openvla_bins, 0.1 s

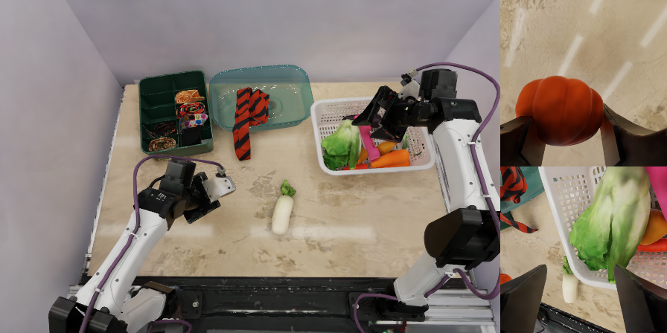R 322 -110 811, -39 -14 91, 82 40 42, 76. L -151 101 836, 30 4 95, 46 87 -18, 51. Camera 921, -2 -38 -92

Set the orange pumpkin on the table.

134 125 131 128 135 128 224 124 131 131 125 121 130 32
